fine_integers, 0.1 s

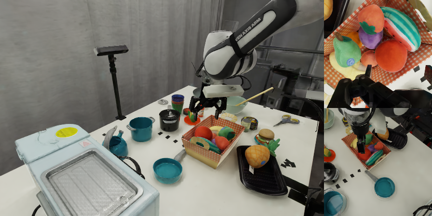R 637 -103 166, 2 1 -100, 65 76 2, 88. Camera 355 531 563, 57 -69 -46, -77 -64 1
63749,-10279,16570,10813,29370,265,8820

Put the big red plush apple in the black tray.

64117,-10775,15772,10652,29526,-34,8820
